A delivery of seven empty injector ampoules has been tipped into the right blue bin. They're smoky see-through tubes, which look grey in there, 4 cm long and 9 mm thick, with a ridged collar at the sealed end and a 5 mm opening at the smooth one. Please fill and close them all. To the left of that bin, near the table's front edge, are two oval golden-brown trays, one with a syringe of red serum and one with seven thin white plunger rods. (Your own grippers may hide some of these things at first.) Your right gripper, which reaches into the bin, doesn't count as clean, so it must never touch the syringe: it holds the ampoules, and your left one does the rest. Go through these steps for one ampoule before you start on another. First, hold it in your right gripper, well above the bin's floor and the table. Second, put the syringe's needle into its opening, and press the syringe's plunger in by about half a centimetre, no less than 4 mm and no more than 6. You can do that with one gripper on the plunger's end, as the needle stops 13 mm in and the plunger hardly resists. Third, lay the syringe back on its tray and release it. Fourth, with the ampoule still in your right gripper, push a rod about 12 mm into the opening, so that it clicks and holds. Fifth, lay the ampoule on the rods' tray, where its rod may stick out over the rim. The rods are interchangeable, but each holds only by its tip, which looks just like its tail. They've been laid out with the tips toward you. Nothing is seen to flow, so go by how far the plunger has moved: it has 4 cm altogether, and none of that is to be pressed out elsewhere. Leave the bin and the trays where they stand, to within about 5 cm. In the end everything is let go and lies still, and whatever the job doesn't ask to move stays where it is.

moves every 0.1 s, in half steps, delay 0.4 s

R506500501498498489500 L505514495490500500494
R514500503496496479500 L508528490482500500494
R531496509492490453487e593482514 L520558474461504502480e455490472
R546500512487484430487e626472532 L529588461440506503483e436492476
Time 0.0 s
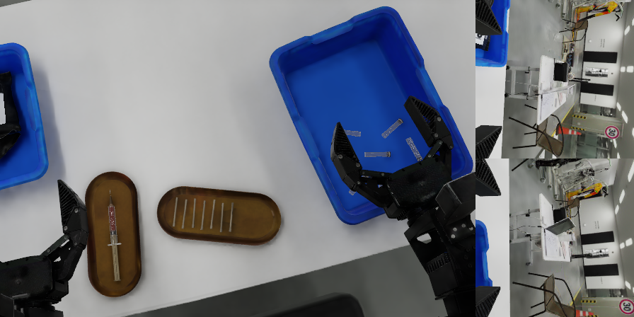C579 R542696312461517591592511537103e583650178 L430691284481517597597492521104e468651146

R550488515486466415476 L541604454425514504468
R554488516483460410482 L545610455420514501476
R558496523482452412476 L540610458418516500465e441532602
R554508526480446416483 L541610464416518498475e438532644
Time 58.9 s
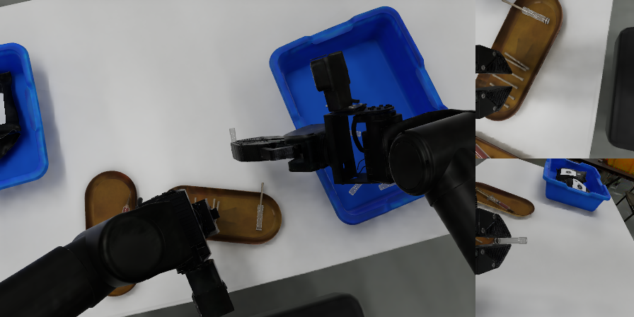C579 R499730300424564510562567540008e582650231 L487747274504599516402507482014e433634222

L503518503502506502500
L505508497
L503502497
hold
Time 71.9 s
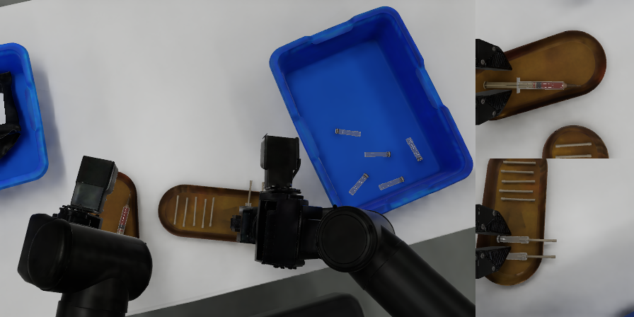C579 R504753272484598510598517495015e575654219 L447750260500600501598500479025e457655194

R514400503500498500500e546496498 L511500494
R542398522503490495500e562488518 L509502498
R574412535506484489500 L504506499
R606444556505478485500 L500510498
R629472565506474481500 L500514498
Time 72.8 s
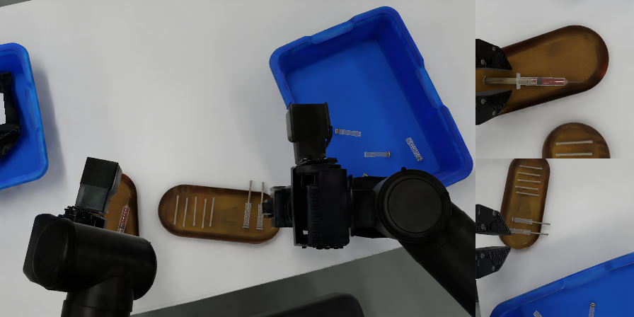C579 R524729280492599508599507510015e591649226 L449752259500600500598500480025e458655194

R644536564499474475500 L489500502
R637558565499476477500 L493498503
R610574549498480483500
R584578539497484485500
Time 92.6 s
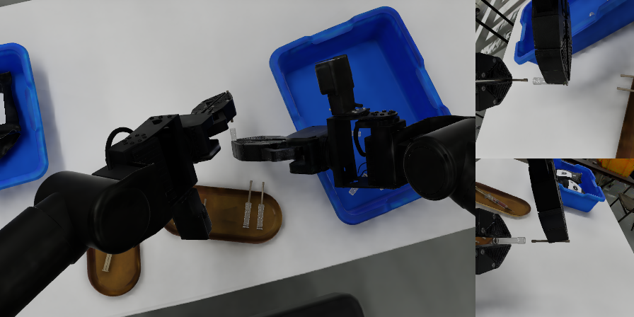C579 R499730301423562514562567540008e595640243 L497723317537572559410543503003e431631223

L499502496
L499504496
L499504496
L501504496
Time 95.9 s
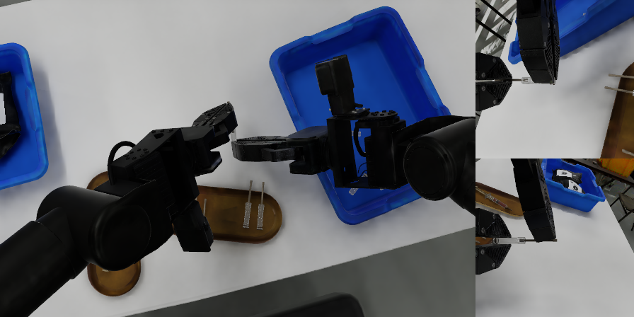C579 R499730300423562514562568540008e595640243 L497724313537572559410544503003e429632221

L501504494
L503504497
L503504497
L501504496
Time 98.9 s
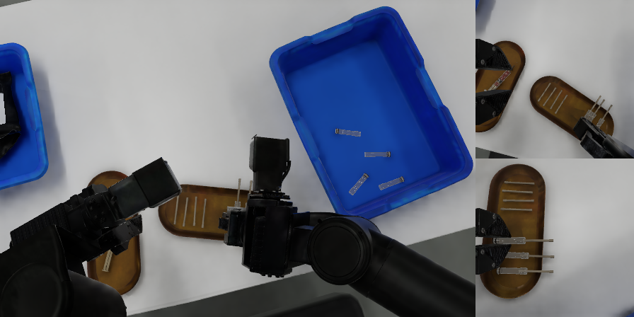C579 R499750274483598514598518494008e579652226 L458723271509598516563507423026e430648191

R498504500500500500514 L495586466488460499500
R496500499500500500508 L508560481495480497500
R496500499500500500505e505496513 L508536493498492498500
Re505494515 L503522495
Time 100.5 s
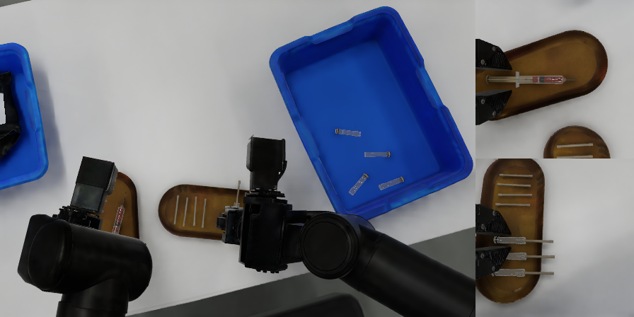C579 R499753274484598513598517494015e578651229 L447750259500600500598500479026e457655194

R500482500 L500502498
R500462500 L498504498
R507420506498508502500 L499508496
R516390510496514501500 L499514494
R544398540493544503500 L501516494
R570422562487570503500 L501516494
R600464577483592502500 L500512498
R608490587484604500500 L500508498e487498503
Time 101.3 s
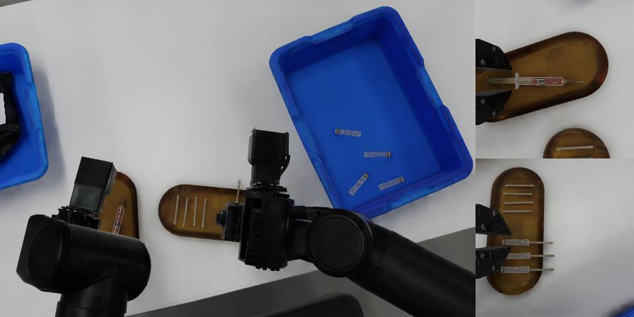C579 R500738275485598512598516488015e582651228 L447752259500600501598501479026e457655194

R609504583482608500504 Le485498503
R604504584484608500500e463500521 L491498502
R599506583488604499505e460492542 L495498503
R593502588493596496500
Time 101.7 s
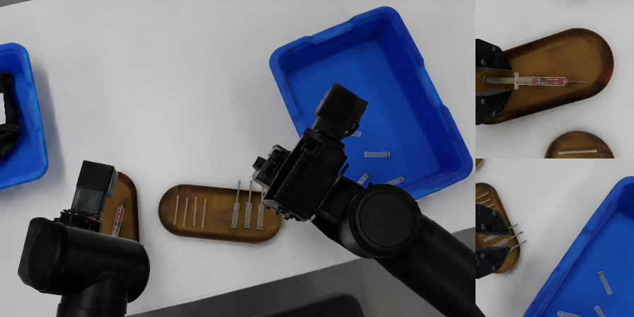C579 R519727291492599511573513433015e584652225 L448754258501600500598499480026e458655194

R562528565495568497500
R535552545496544499500
R513582515496522501500e471484541
R501596504498508502500e477482538 Le485498503
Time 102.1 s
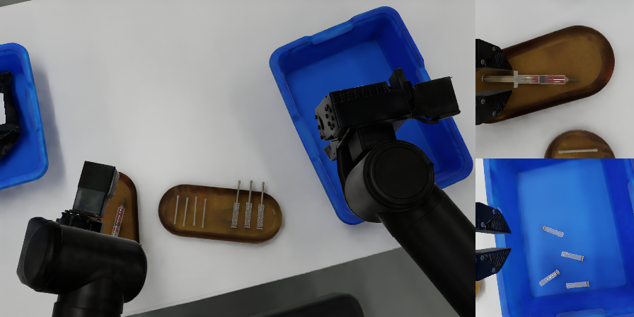C579 R541729308499600505507505400019e577651229 L447754258500600500598500479026e456655194

R505574497 Le483498502
R503546497 L492498500
R494520499
R495508497
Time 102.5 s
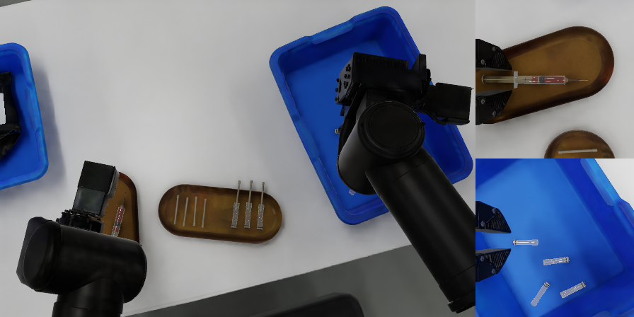C579 R545744313499600504487504401020e570649236 L448754258501600500598499480026e456655194

R496502499
R496502499
R496502499
R496502499
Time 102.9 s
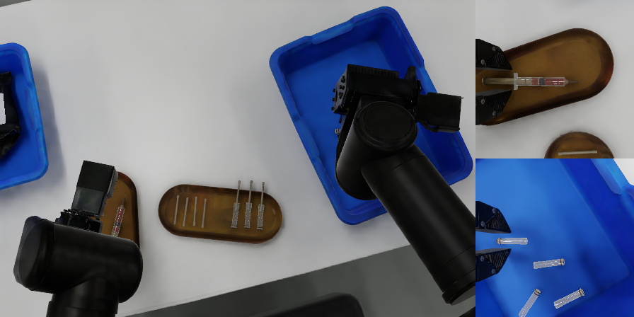C579 R546749313500600503488503401020e567647239 L447754259500600501598500479026e454655194

R497502497
hold
hold
hold
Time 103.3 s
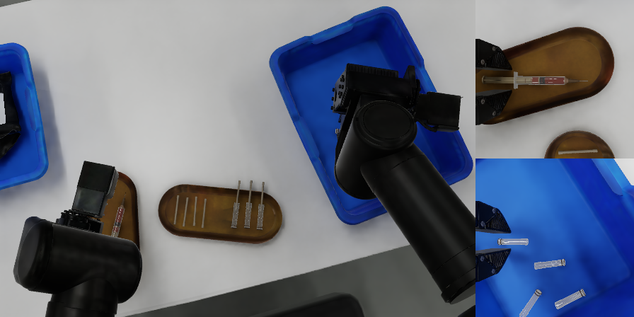C579 R545749313500600503488503401020e567647240 L447754258500600501598500479026e454655194

hold
R500504500 L500500502
R500506500
R500510500
R498514502
R498516502
R498516502e502488521
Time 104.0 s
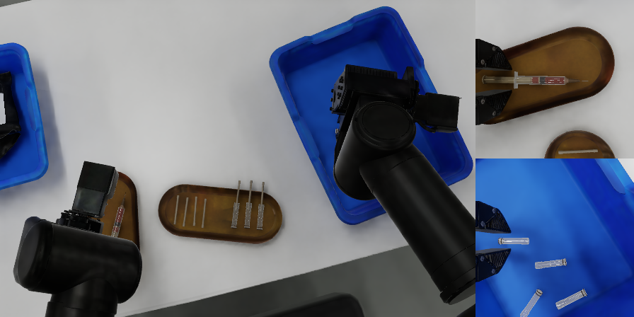C579 R545750313500600503488503401020e566647240 L447754259500600501598500479026e454655194

R500510502e506490520
R512504509501498494500
R511500506 Le489498504
R503500503 Le489498504
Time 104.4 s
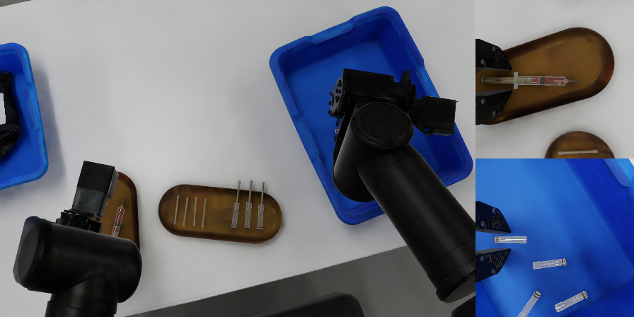C579 R543754312498600503487502401020e565646241 L447754259500600500598500479026e454655194

R502500500500498500480 L493498503500498502474
R502500500500498500480 L500498502500498500474
R504500501500500498486 L504500499498498498482
R506500499500500498493 L502500498500500500494
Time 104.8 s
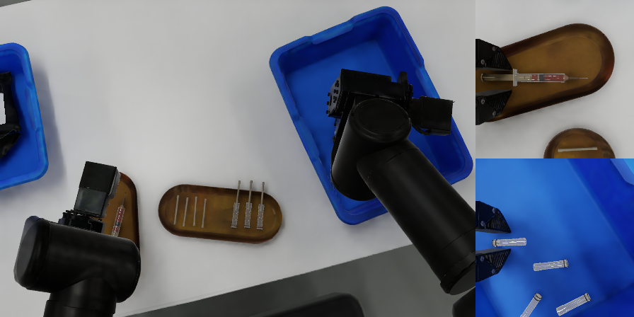C579 R544754313500600503487503401020e565645243 L447754259500600500598500479026e453655194

R504500499500500500493 L498500500500500500494
R502500500500500500493 L500500498500500500494
hold
hold
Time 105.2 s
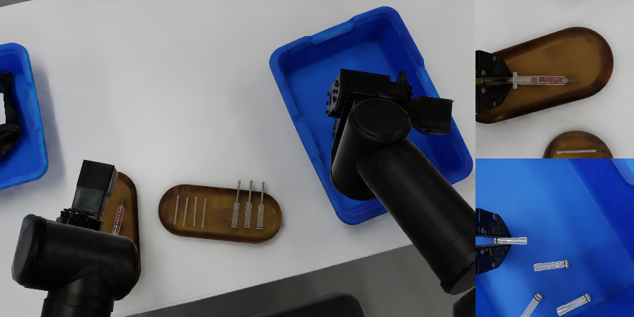C579 R544754313500600503488503401008e565645243 L447754259500600500598500480007e453654195

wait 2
R500484500
R500466500
R498426502504494501493
R496396499504488501493
R484394499512464501493
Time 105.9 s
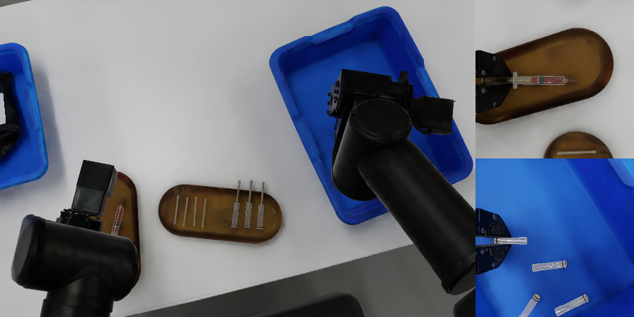C579 R545753313500600503488503401008e568646242 L447754259500600500598500480007e453654194

R474406496518442500493e598494483
R466444486521420496493e599486487
R464472488526406491493
R459494483529402488493 Le487498503
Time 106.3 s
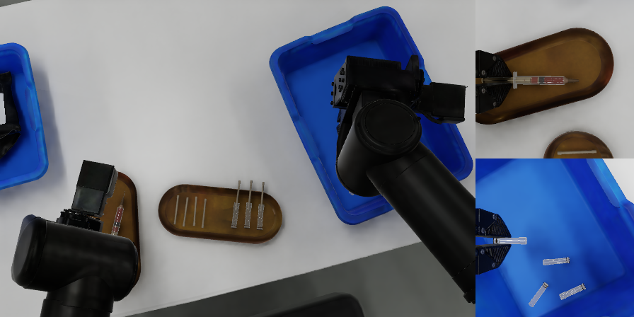C579 R542735314499600506499506400008e578647238 L447754259500600500598500480007e453654194

R459500483530402484493 Le485498503
R459500483531404478493 L496500501
R455494490534406477493
R451494491535406473493 L502490500
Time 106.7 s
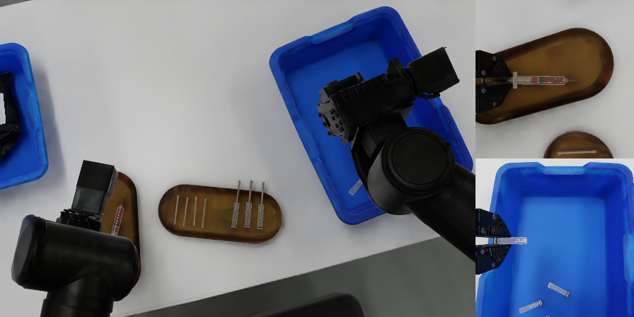C579 R533727312494597523558522422008e593644237 L447754259500600500598500480007e452654194

R450494493537408469493e500482529 L503480503502502500494
R446492492539412463493e488488528 L502442509510518502494
R445494488537416461493 L502412511513532505494
R437492486538416459493 L500394537514556509494
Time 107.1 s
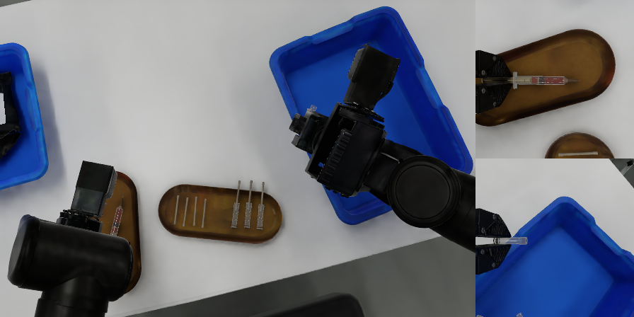C579 R524728308489591539597519483008e599639241 L447754258500600500598500480007e450654193

R437490490540416456493 L506390559512576513494
R433490489543420452493 L505416589505590513494
R433490489544422448493 L501446609501596515494
R433492487543426444493 L493470609495580511494
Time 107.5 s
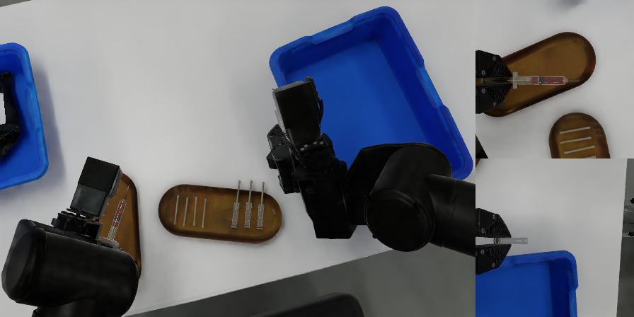C579 R515728307485582555589487544008e596636248 L449738262500600507591503460007e441651193

R437492490546430440493e414498526 L494482601490564508494
R437490490545438444493e409502515 L500490576493538505494
R440496483538446447493 L511490554497522503494
R455496488527462461493 L515498524498510500494
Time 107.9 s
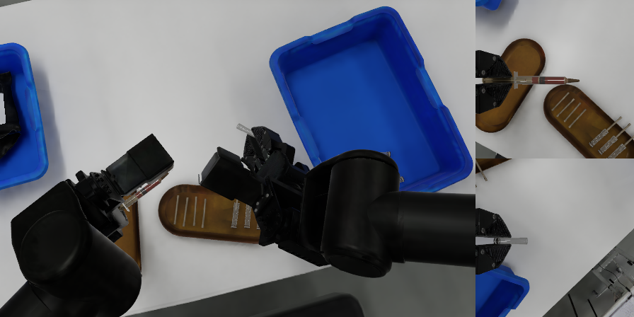C579 R505727305480570569540442571008e585634255 L454728279500600507549506413007e427640206

R466492495520476476493 L516500512
R484496499510488490493 L512502503
R490498498 L510502502
L502502500
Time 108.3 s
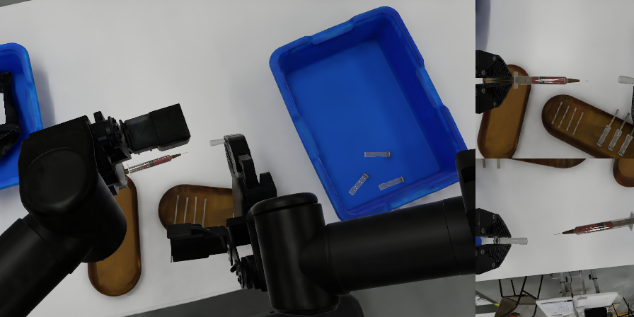C579 R495727303476558578489419557008e570634257 L456726290499600503530504405007e428634218

hold
hold
hold
L504502501
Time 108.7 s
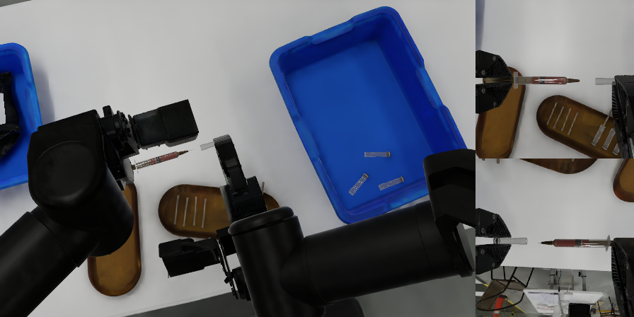C579 R493726303475556579483417553008e566634258 L457726291499600503530503405007e429634219

L507502504
L509502504
L508500502
hold
hold
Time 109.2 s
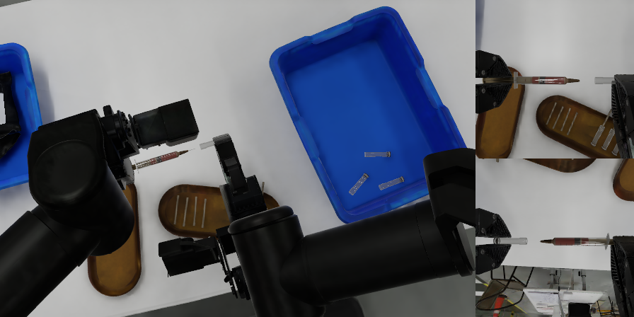C579 R493726303474556579483417553008e566634258 L458726291499600503530503405007e429634220

hold
hold
L506500501
L508500502
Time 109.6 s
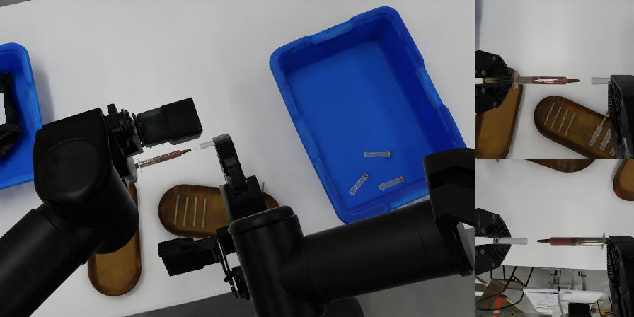C579 R493726303474556579483417553008e566634258 L459726291499600503530503405007e430634220

L514500503
L515500505
L519500508
L517500508
L513500505
L511500505
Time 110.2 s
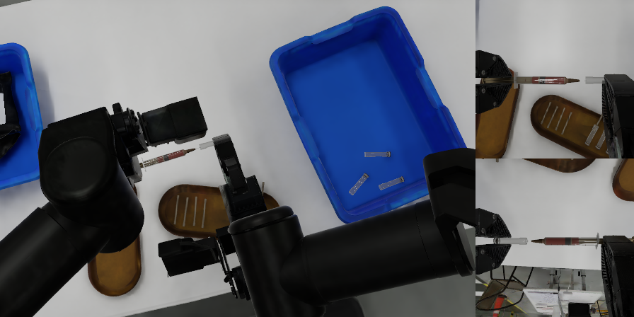C579 R493726303474556579483417553008e566634258 L461726291500600503530503405007e432634221

L507500504
L506500501
L506498501
L504498501
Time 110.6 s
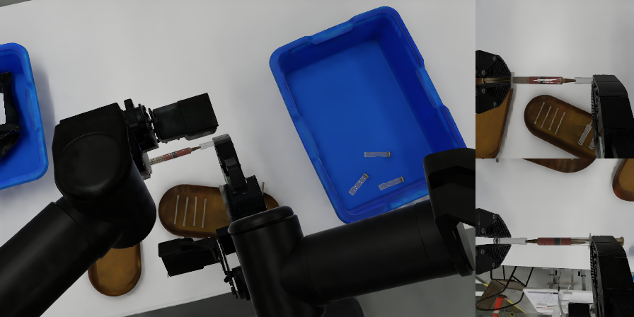C579 R493726303474556579483417553008e566634258 L463726292499600503531503405007e434634222

L504500501
L504500501
L504500501
L504500501
L504500501
L498500500
L493500496
L479500491
L466500488
L462502479500488502494
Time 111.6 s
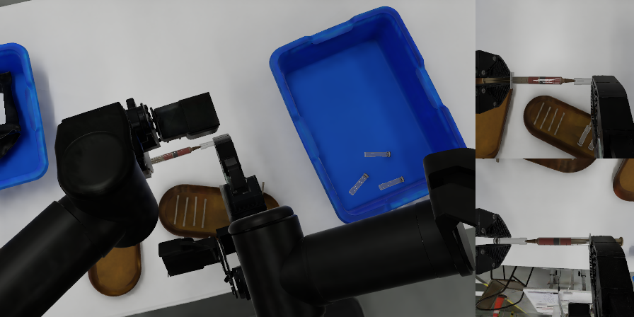C579 R493726303474556579483417553008e566634258 L464726293499600503531503405007e434634222

R504502501 L463502471498480502494
R504502501 L467510444498452500494
R504502501 L462514420497426497494
R504502499492504508493 L466550386495406495494
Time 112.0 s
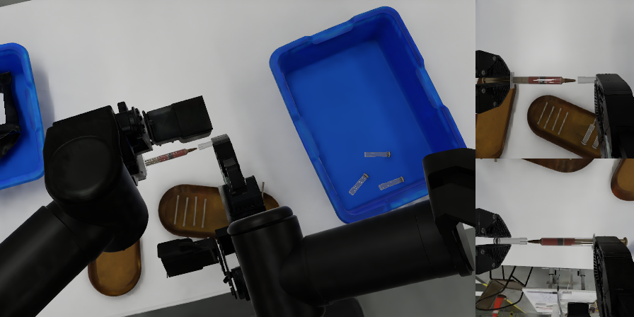C579 R493726303474555579483417553008e565634258 L460726291499600504532504405007e431635219

R506504499486506517493 L462578373495394495494
R510504502471516541493e580498499 L477610372492408492494
R514506503457524558493e610496493 L496632376488422489494
R528510504440532569493 L500604418489452494494
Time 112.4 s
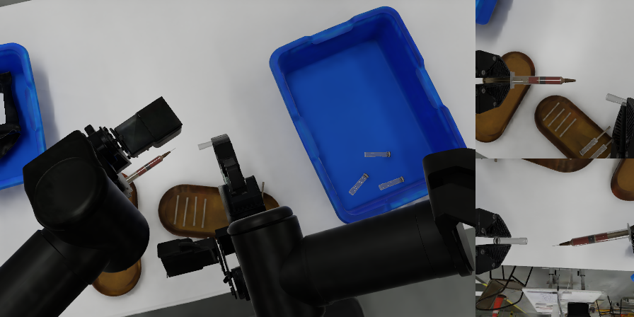C579 R492726302473557578485418555008e569634258 L452728280498600505571505430007e435642210

R534514501431536573493 L508572453493476494494
R535508510428540568493 L504540480497492497494
R538516506423542563493 L501524486
R533514507420542558493e546514457 L498514491
